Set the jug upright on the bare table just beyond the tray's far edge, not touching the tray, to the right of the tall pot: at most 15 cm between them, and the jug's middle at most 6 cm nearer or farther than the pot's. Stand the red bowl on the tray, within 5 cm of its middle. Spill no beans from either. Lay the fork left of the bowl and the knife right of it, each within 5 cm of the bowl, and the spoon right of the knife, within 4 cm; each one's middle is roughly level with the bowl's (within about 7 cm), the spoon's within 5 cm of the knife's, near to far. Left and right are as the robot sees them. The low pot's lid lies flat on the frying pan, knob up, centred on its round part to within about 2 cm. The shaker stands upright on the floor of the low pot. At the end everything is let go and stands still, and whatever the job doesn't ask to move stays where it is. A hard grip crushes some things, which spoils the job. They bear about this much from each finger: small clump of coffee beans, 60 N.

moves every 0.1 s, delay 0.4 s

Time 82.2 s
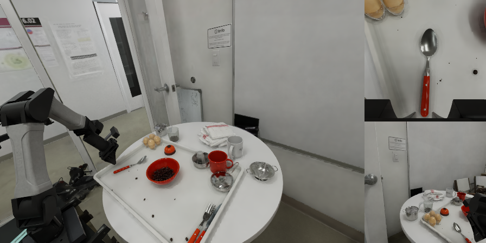C526 R387626413543588523550498413024

R503494492
R504494492
R504492493
R504492494
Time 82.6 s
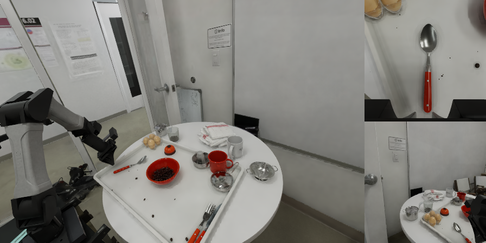C526 R386626413542588523546501411024

R504492495
R504493498
R503496497
R503500496
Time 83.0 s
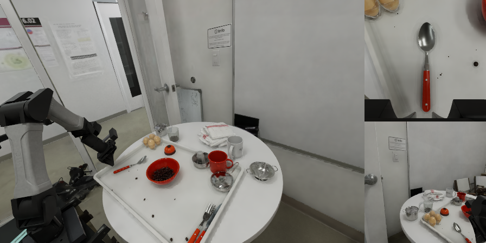C526 R386626412542588522546500411024

R502502496
R501501497
hold
hold
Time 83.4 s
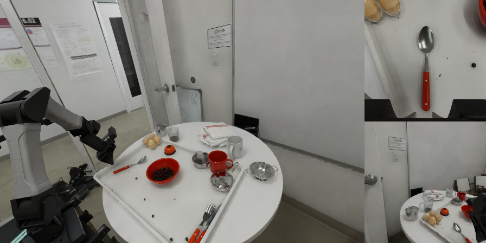C526 R386624412544587523545501411024

hold
R509504506
R517507510
R526513518
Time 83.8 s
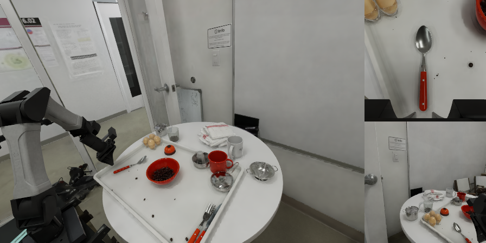C526 R386625411544587522545500411024

R534519525501499499500
R524518527502498500500
R520519530504497500500
R517517531505496501500
R517518533505496501500
R511515528505496502500
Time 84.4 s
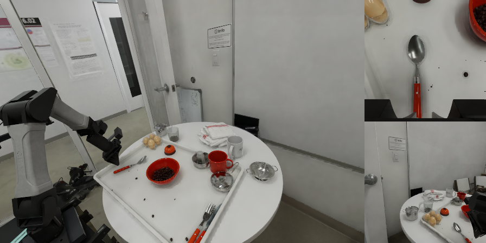C526 R397628412546587518542497409024

R507517523504497502500
R502518521504496502500
R501521520504496503500
R500520519504496503500
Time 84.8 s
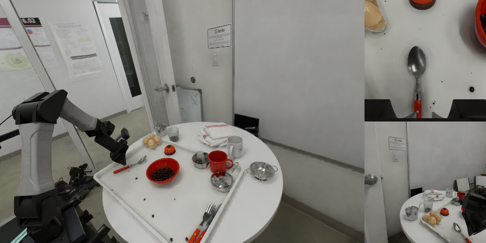C526 R402631416547586519542497409024

R500518518503497503500
R499517516503497503500
R498515516503497503500
R498514513503497503500
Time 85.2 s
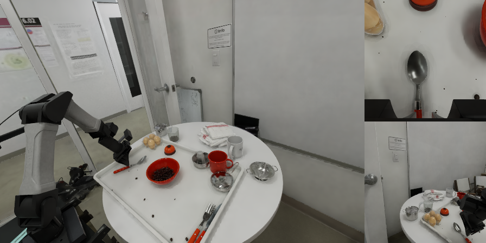C526 R403634417547586519543497410024

R498515511502497503500
R498515509502497503500
R498515508502497503500
R497514508502498503500
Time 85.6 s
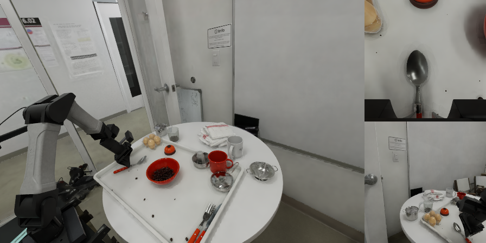C526 R404636418547586519543497410024

R497514507501498503500
R497514506501498503500
R497514506501498503500
R497512506500498503500
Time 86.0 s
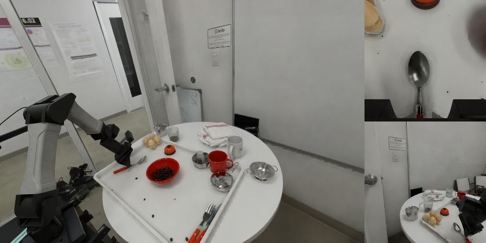C526 R404636419548586521543498410024

R498506506501498503500
R499501506
R500498507
R500498507
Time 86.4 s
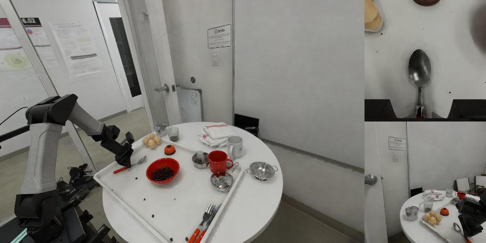C526 R403640419546586520544498410024

R500498507
R500498507
R500498507502501500476
R500498507502501500476
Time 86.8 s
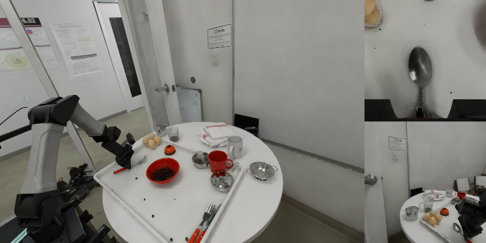C526 R403640418545587520545497411024

R501498504502501500490
R501499501501501500491
R501499500500501499491
hold
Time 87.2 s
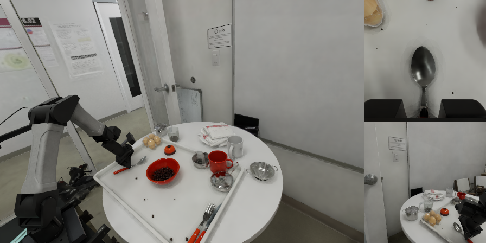C526 R403640420544587521546499411010

R501494501501501499491
R501488504503501499491
R501481508505500499491
R502473512507500499491
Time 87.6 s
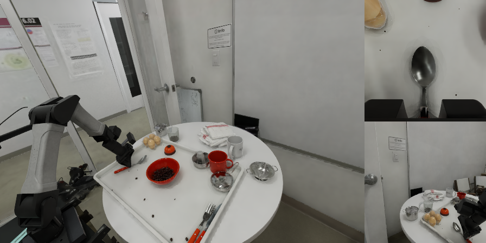C526 R403640420544587523546500411010

R502462516510500498491
R502452521513500498491
R502457518511500498491
R502469512508500499491
R501482506504500499491
R501487503
R501486503
R501487503
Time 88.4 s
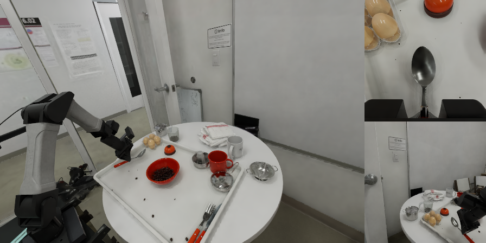C526 R403632425545584530546507411010

R501487503
R501488502
R500492501
R500498498
R500502497
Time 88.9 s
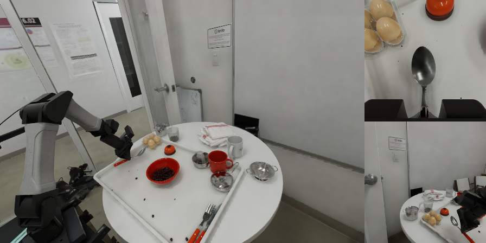C526 R403630426545584531546509411010

R500503496
R500503496
R500503496
R500503496
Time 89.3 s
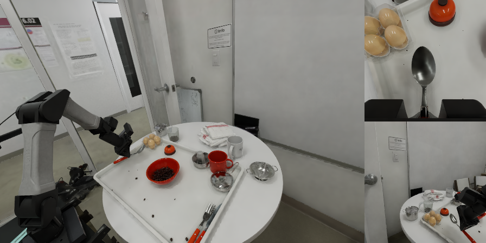C526 R403628427545583533546511412010

R500503497
R500503497
R501502498
R501502498
R501502499
hold
R500502499
hold
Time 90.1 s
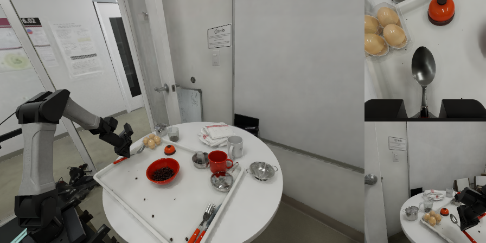C526 R403628426545583532546510411010

hold
R501502499
R512496491499499500491
R522489483499497500491
R523488481499496500491
R526482481500494500491
R524478485502492501491
R525478484503490502491
R526479483503489502491
R528481483503489501491
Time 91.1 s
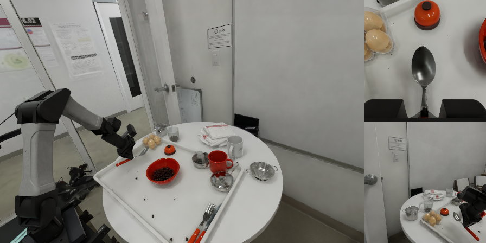C526 R412626419547584528544505410010

R527483484504488501491
R526485485504488501491
R527486484504487501491
R528486485504487500491
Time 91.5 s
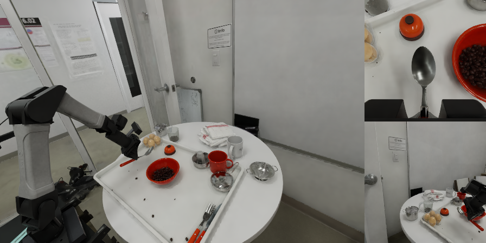C526 R423621410546585527547502412010

R528488484505487500491
R528490484505487500491
R528492484505487500491
R528493484505488499491
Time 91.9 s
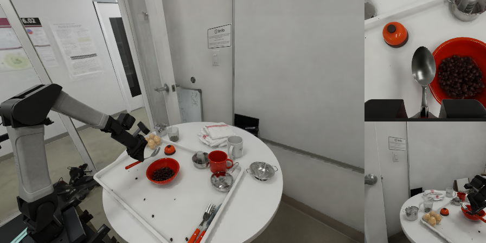C526 R434618401544586527552501414010

R528494484505487499491
R528495484505487498491
R530496485505487498491
R531499485505487498491
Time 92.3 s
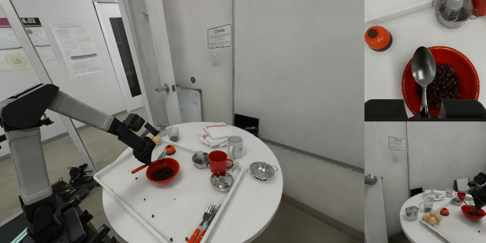C526 R444618392541587528556501417010

R530501486505487498491
R532505487504487498491
R533509488504486498491
R533511490504487498491
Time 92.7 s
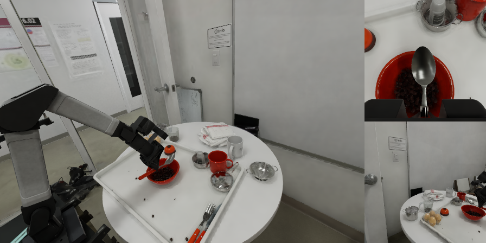C526 R454618382539587529560500420010

R535513491504486497491
R537514493504485496491
R536514497504485496491
R534519499504485496491
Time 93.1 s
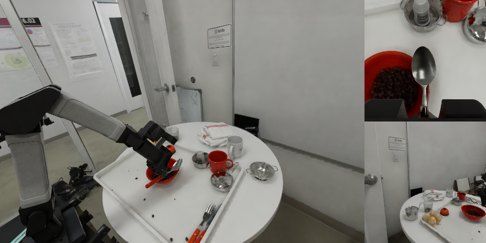C526 R463621372536588530564500423010

R530521501504486496491
R526522503504486496491
R522517505504488496491
R518514509504490496491
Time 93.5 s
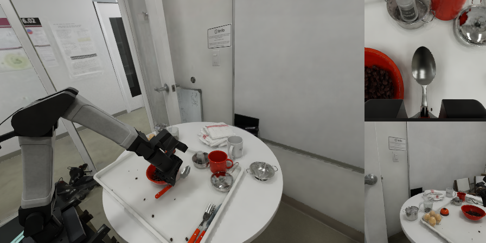C526 R472626366533589532570499429010

R516512512505492495491
R514512513505493495491
R512512512505494496491
R511511511505495496491
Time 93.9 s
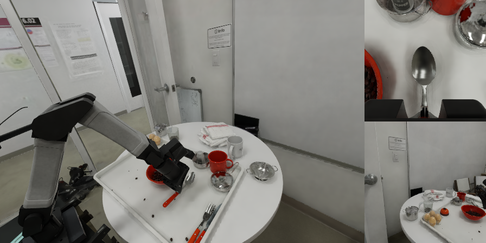C526 R476633363530590533575499434010

R511508511506495496491
R510508512506496496491
R509508512506496497491
R507508511505497497491
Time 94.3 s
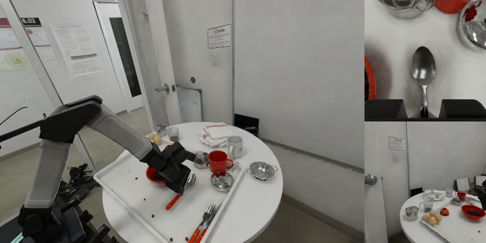C526 R477637363529590533577498437010

R506507510505497498491
R506506510505497498491
R506505510505497498491
R505505510505497498491
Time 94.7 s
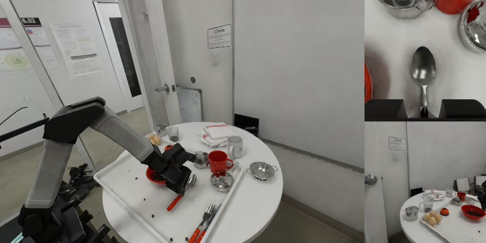C526 R478639364530589534578498437010

R505505510505497498491
R506504510505497498491
R504504508504497498491
R504501506502498499491
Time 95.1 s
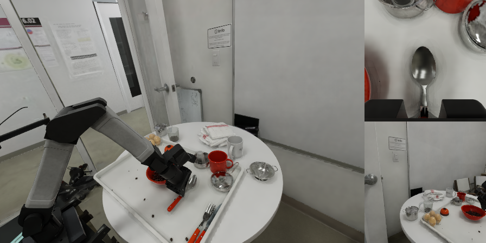C526 R478639364530589534578498437010

R503499504
R502500502
hold
hold
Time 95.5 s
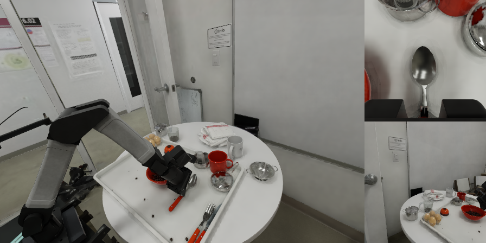C526 R479640366531587538579499439010

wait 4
R500500499500500500514
R500500499500500500512
R499500500500500500512
hold
hold
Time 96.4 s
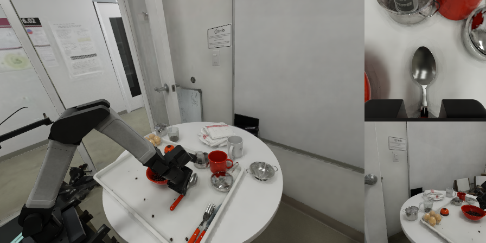C526 R479640366531587539579499439010

hold
hold
hold
R505487502501500497500
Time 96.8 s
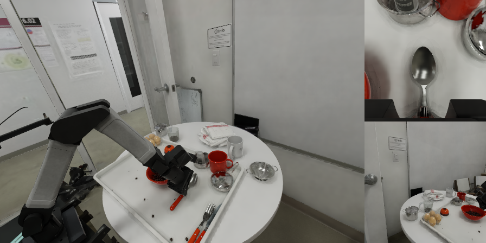C526 R479640366531587539579499439021

R511475504503500494500
R517460506504500490500
R522446509506500487500
R519447494504500489500
R512457477502500494500
R503472462500500500500
R493485453498500504500
R484492452498499506500
R480493454498498506500
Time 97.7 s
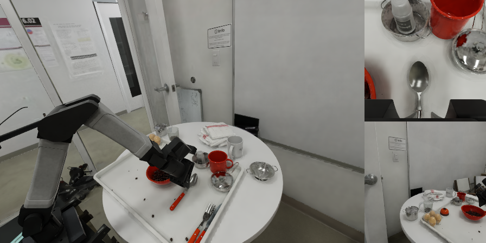C526 R486628367540581543579493439021

R479493469499497505500
R480493469499497505500
R480493466499496504500
R480493460499497504500
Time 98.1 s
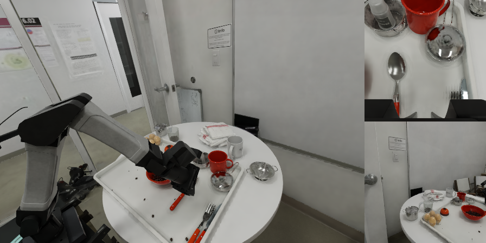C526 R488626351541582541577493436021

R481493468499497504500
R482494467499498504500
R481493470499497504500
R481493471500497505500
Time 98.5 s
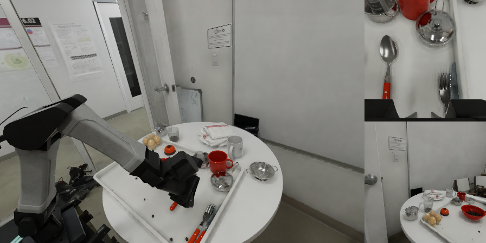C526 R487626340539583540578494437021

R482492473500497504500
R484491481500498504500
R487491487499497503500
R489490489499497503500
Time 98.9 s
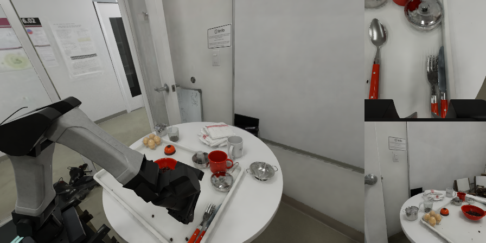C526 R486627329538584539577495437021

R490489490500498503500
R492489491500498503500
R494488489
R495489490500499502500
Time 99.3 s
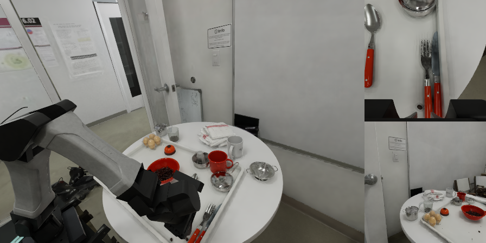C526 R483627322535585538578496437021

R494490491500499503500
R494491492500500503500
R494492495500500503500
R493493497500499503500
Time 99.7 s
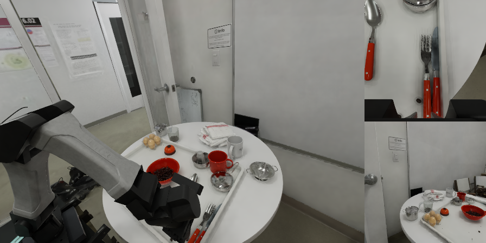C526 R483627319534586538578497438021

R493494499500499503500
R493494500500500503500
R494494500
R494494500
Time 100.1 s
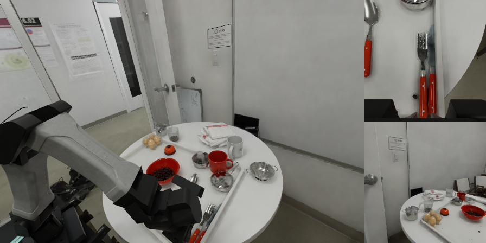C526 R483626317534586538578496438021

R495494499
R497494499
R499494499
R501494499
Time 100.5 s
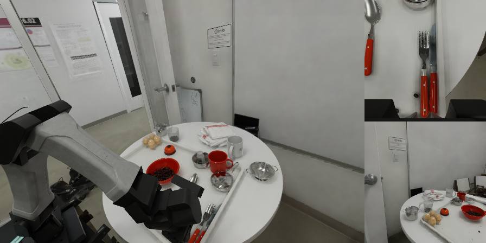C526 R482626317532587538579498438021

R503494499
R503496499
R502498499
hold
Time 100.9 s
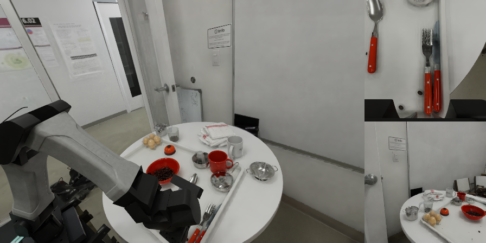C526 R480626317530587538579500438021

hold
R507504506
R513508513
R521514522500499499500
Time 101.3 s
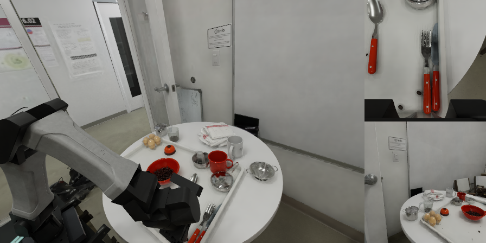C526 R481624317531587538579499438021

R525524529
R517528524
R514532520
R513531515499503502500
R518529514498503500500
R515531513
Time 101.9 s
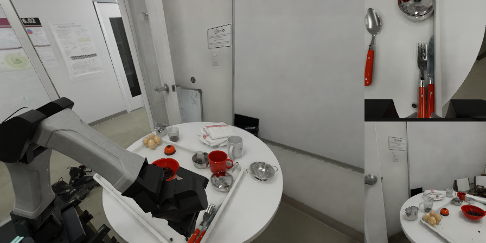C526 R488625324533585540580497440021

R509531509
R506531505
R504529502498502501500
R503527502
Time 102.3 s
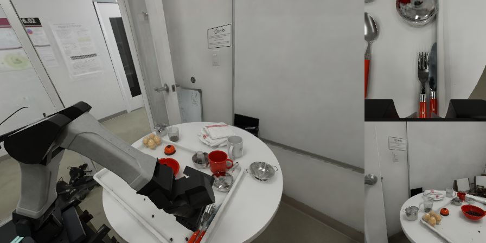C526 R492629328533585540580498440021

R502526503
R501524503
R498524503498501502500
R494525503498501503500
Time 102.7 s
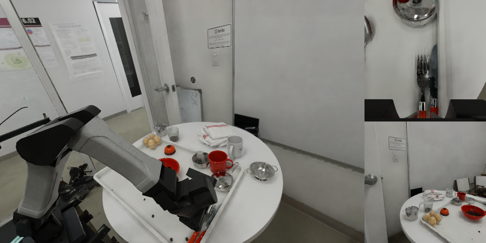C526 R493633329533586540579498439021

R493525503498501504500
R493524503498501503500
R494523502498501503500
R494523502498501503500
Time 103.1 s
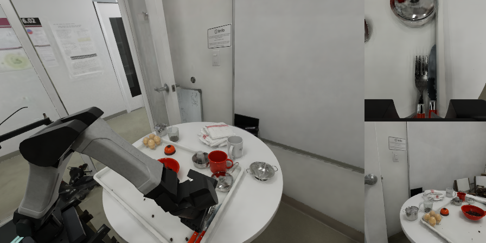C526 R494634329533585540579498439021

R494523502498501503500
R494523502498501503500
R493520502498501503500
R495512501
R497505500
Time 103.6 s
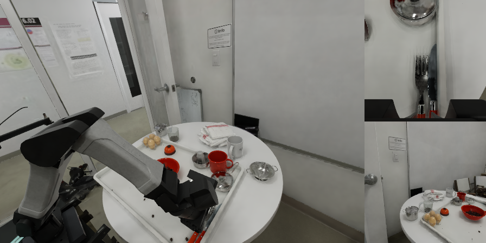C526 R494635329533585540579498439021

R497502499
R497502499
R497501500
R498500500
